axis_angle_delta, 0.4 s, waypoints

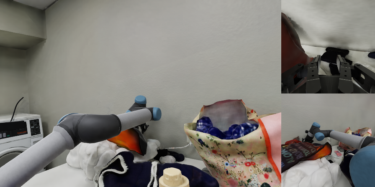R 918 405 158, 35 44 -83, 28 -89 -36, 35. Camera 31 -507 444, 71 71 -1, 70 -71 -6

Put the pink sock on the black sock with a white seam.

position: -3.4 -14.7 7.3; rotation: -0.92 0.31 -0.23 13.5; gripper: 3.5
